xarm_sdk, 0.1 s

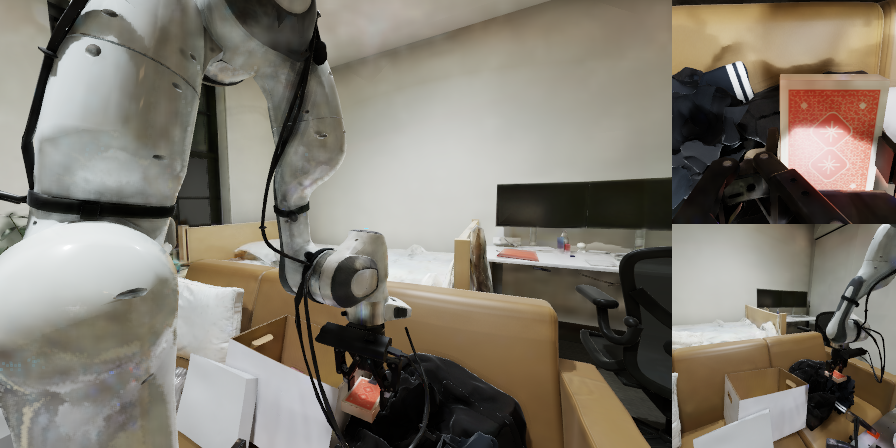R 381 -126 318, -2 0 -100, 7 100 -1, 64. Camera -121 -304 721, 90 44 -8, 44 -90 -1
arm.set_servo_cartesian([380.8, -125.8, 318.2, -179.7, -1.3, 176.1])
arm.set_gripper_position(642)

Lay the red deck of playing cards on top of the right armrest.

arm.set_servo_cartesian([400.7, -171.7, 320.3, -179.6, -0.1, 176.7])
arm.set_gripper_position(240)
